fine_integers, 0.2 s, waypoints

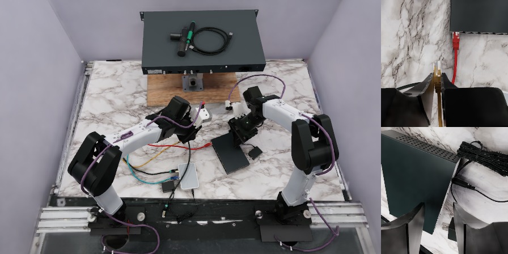R 287 -170 44, 0 41 -91, 56 -76 -34, 40. L 296 20 88, 27 -64 -72, -91 -42 3, 11. Camera -156 40 965, 49 -1 -87, -2 -100 0
28738,-16986,4382,-26135,-8034,-1679,4032,29581,2029,8788,21798,-13783,8476,1144

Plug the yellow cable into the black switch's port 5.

27729,-16389,4472,-26262,-7487,-2580,4016,28254,-2620,7632,19177,-15379,9130,0
